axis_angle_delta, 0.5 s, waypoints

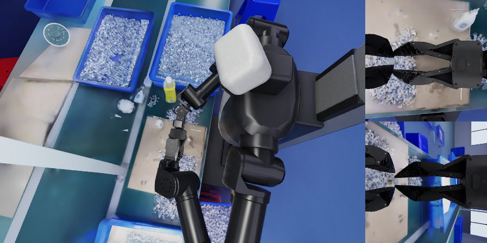R 258 210 85, 1 95 -32, 100 -1 0, 27. L 261 220 103, 0 -29 -96, -100 0 0, 13. Camera 192 299 1047, 6 -30 -95, -98 -19 0

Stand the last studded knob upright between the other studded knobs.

right position: 0.1 -0.6 -0.1; rotation: -0.77 0.00 -0.64 0.6; gripper: 2.7
left position: -0.1 0.0 0.0; rotation: -0.64 0.71 0.30 0.1; gripper: 0.0
